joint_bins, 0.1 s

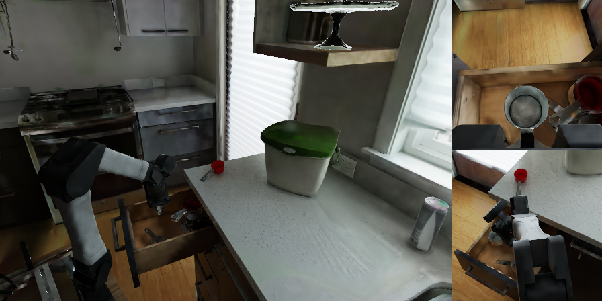R joints 22 89 51 -21 -27 -40, 293 172 -28, 25 59 -77, 93 -36 2, 15. Camera -56 -581 603, 61 66 -44, 74 -67 1

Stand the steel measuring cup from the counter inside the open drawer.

129 134 130 122 124 119 0
